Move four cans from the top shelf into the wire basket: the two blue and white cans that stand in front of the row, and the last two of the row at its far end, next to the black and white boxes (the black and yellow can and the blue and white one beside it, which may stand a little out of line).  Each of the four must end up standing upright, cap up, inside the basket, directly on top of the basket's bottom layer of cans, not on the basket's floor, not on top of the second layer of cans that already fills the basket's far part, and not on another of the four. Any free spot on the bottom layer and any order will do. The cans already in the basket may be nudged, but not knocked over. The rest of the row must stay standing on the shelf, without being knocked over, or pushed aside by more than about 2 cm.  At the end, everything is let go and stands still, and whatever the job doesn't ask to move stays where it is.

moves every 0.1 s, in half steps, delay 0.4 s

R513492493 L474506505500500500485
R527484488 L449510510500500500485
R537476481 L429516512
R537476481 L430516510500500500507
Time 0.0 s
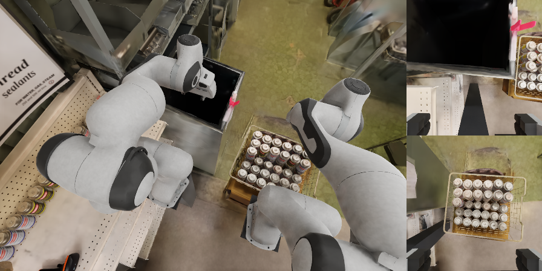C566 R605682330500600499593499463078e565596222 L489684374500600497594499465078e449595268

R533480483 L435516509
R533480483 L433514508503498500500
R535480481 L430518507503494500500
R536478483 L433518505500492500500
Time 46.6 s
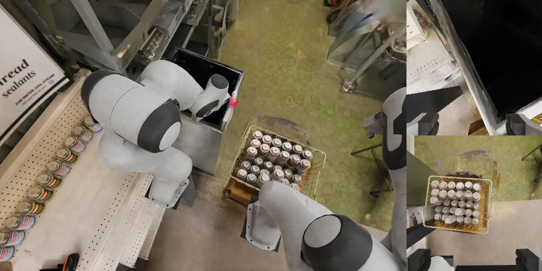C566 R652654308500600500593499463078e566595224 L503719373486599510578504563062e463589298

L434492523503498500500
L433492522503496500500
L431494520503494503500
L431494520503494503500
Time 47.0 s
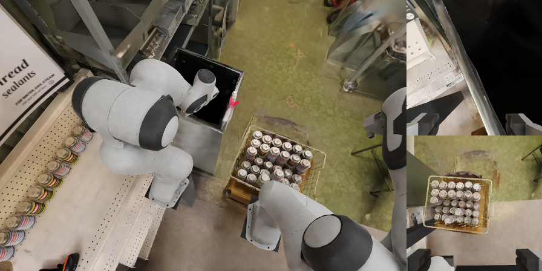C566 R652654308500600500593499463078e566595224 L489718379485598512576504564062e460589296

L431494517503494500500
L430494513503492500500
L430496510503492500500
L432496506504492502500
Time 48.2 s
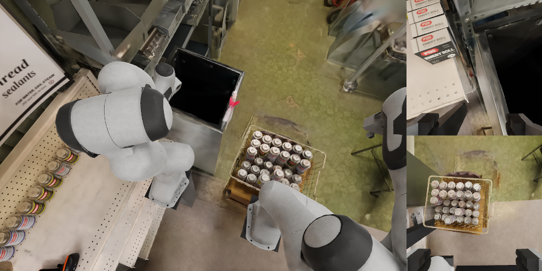C566 R652654308500600500593499463078e566595224 L446715385480597512562503578062e457589292

L434500479503490503500e488502490
L434500476503490500500e485502490
L434500476503490500500
L433498478503492503500
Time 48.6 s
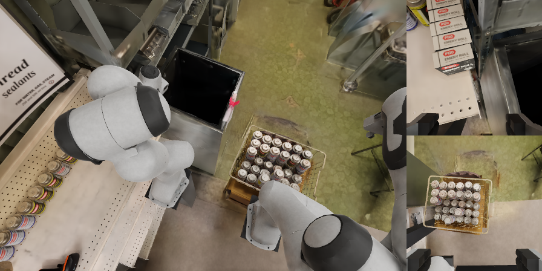C566 R652654308500600500593499463078e566595224 L431715382477597512556503583062e456589291

L431500476503492503500
L430502478503490503500
L430506483501492501500
L430506489503494503500
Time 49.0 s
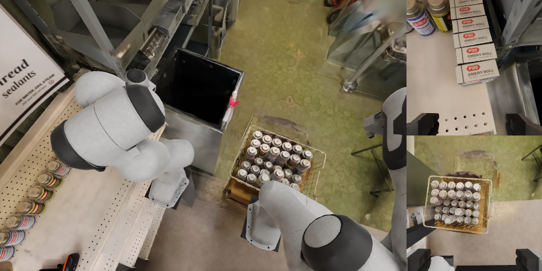C566 R652654308500600500593499463078e566595224 L417715376475596512549502587062e454590290

L430506489503494503500
L429508495503494503500
L428510502501494501500
L426512509501494501500
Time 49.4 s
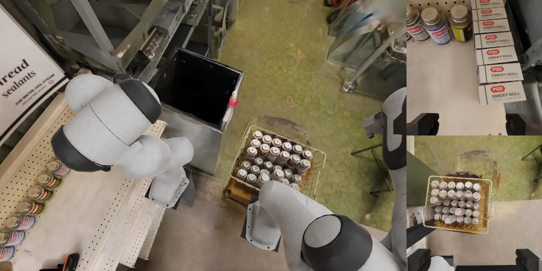C566 R652654308500600500593499463078e566595224 L403715372473596511543501590062e453589292

L429516515
L431516520501498501500
L433518525
L435518530
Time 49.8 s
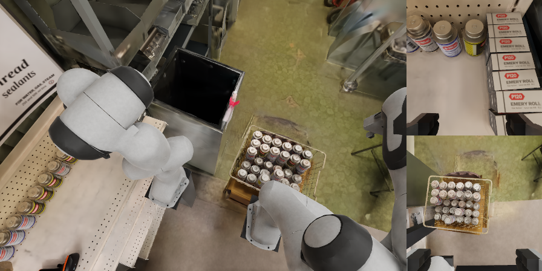C566 R652654308500600500593499463078e566595224 L389717371471595511538501593062e448590301

L437520535501498501500
L441520536
L464514523
L470510517
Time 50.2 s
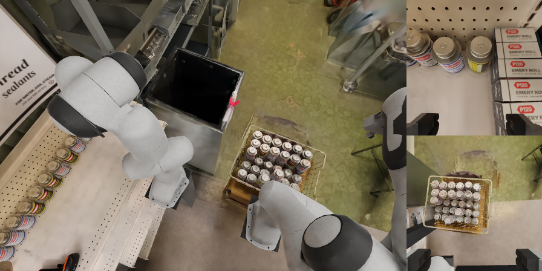C566 R652654308500600500593499463078e566595224 L375720375470595511537501593062e443593314

L470508517
L461512523
L471514522
L480508516
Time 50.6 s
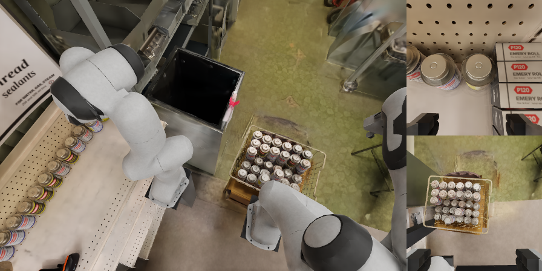C566 R652654308500600500593499463078e566595224 L367723380470595511536501593062e438596324

L483504511
L486504508
L488504508
L487506509
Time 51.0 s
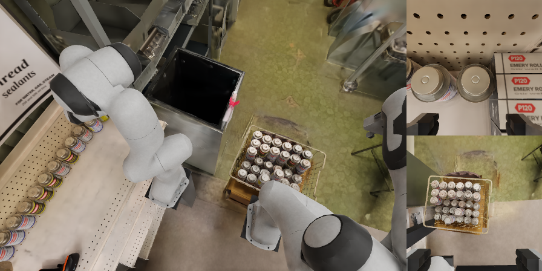C566 R652654308500600500593499463078e566595224 L361725384469595511536501593062e436599328

L484506509
L484506509
L491504505
L494502503
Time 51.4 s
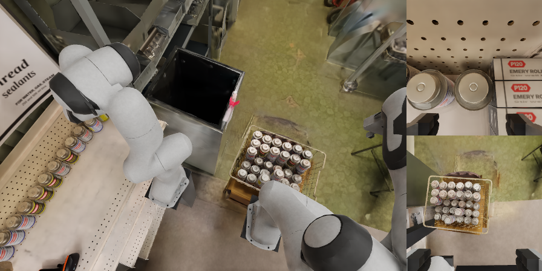C566 R652654308500600500593499463078e566595224 L359726385469595511536501593062e434600329

hold
hold
hold
L483510505
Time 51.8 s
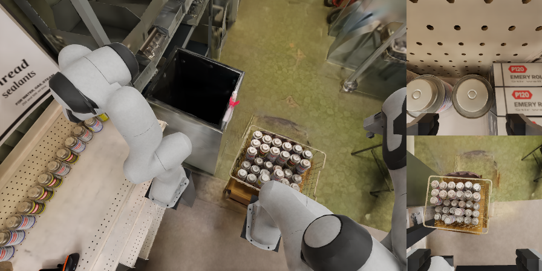C566 R652654308500600500593499463078e566595224 L357727387469595511536501593062e432601331

L470518509
L467520509
L480518508
L491516505
L493518504
L491516503
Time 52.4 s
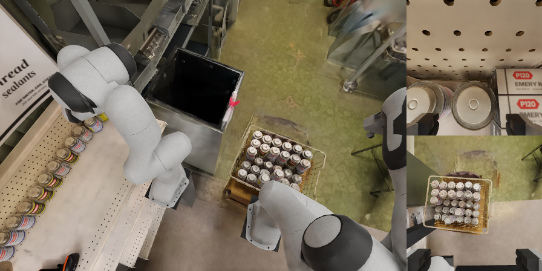C566 R652654308500600500593499463078e566595224 L353730388470595511536501593062e430603333

L493508501
L496508501
L496510504
L496512504
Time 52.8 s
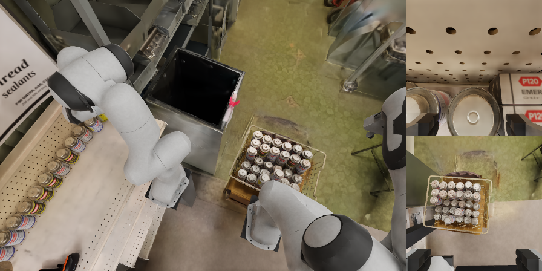C566 R652654308500600500593499463078e566595224 L351733388470595511536501593062e427605335

L494508503
L497504500
hold
hold
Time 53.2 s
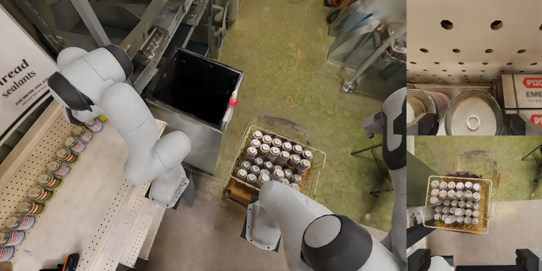C566 R652654308500600500593499463078e566595224 L351735389470595511536501593062e426607336

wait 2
L499502501500500500467
L499502501500500500467
L503484497500500500481
L506466492500500500487
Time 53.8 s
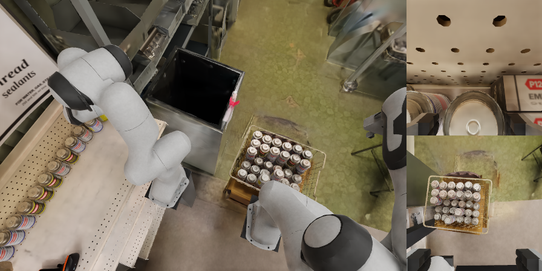C566 R652654308500600500593499463078e566595224 L350735388470595511536501593062e425607336

L525432482500500500487
L542412477500500500487
L563404471
L572404471
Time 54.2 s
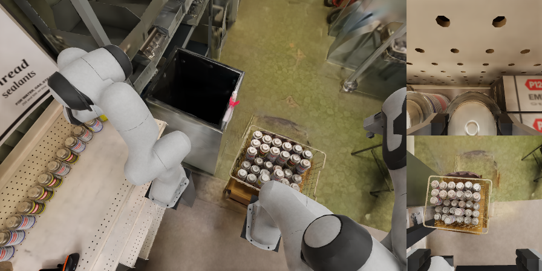C566 R652654308500600500593499463078e566595224 L351734388470595511536500593043e428605334

L565414473
L556422475
L529460487
L510488496
